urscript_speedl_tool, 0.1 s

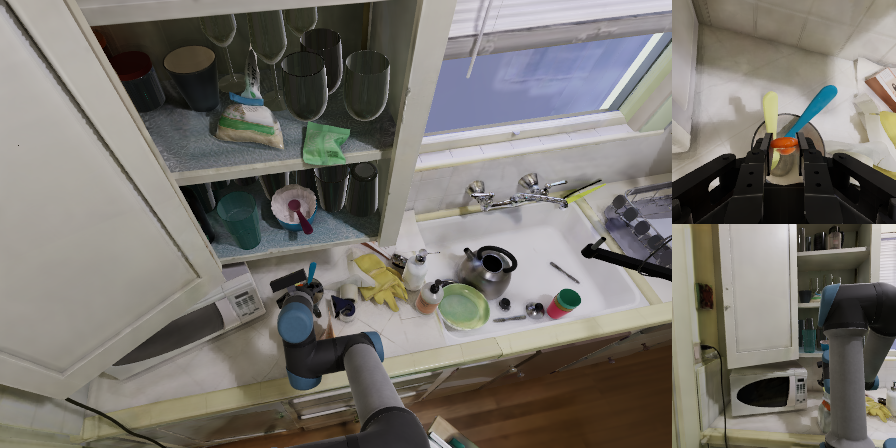R -104 980 451, -5 77 64, 93 -20 31, 20. Camera 1152, 0 82 57, 100 0 0

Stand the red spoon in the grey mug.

speedl(in_tool([0.003, 0.002, -0.003, 0.00, 0.00, 0.00]), a=5)
rq_move(255)
